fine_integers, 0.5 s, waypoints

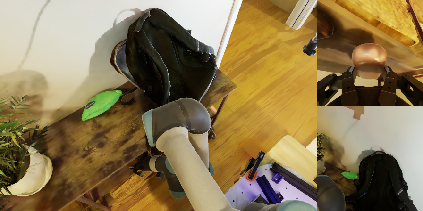R 515 140 63, 61 41 -68, -56 83 0, 46. Camera 191 240 1226, 38 -31 -87, -63 -78 0
51508,13981,6277,-6795,22322,2945,4632

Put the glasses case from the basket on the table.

41926,17162,16005,-6903,28718,735,610
